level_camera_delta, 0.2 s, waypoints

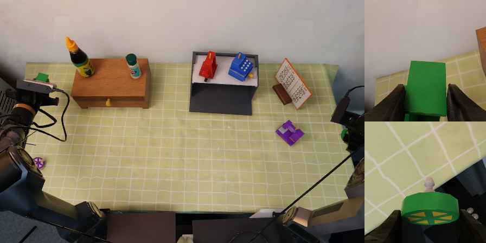R 549 759 282, 28 96 10, 51 -24 83, 42. L -479 680 439, -11 38 92, 93 36 -4, 31. Camera 861, -1 91 40, 100 1 0

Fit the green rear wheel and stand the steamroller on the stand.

R490470510512488479458 L520460500501479500469
